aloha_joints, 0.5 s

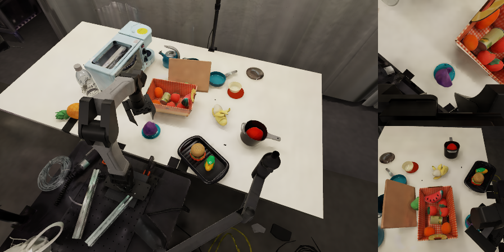R joints 11 97 73 -61 -4 -36, 285 44 128, 8 9 -99, 74 -68 0, 74. Camera -144 -339 918, 51 19 -84, 34 -94 0
[0.198, 1.686, 1.270, -1.056, -0.072, -0.626, 1.00]

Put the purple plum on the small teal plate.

[0.197, 1.668, 1.255, -1.077, -0.077, -0.627, 1.00]
